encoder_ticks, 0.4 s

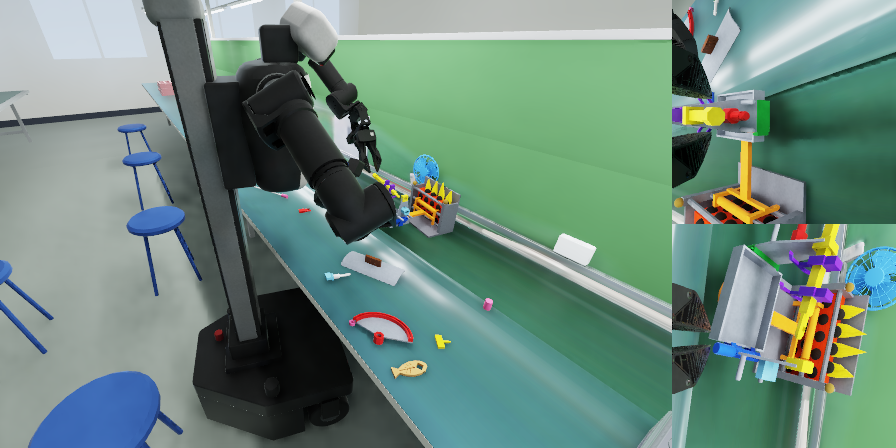R joints 146 -123 -87 -138 -54 9 -67, 323 -68 120, 80 25 -54, 36 -93 10, 10. L joints 42 127 10 -116 -111 4 26, 386 168 192, 8 -64 -77, 99 12 -1, 29. Camera -78 -940 647, 23 83 -51, 96 -27 0
3712,650,1056,476,1434,2152,1286,10,2522,3491,2163,727,789,2095,2348,29

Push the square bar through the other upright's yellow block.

3712,650,1056,476,1434,2152,1286,11,2546,3502,2178,733,793,2099,2335,28
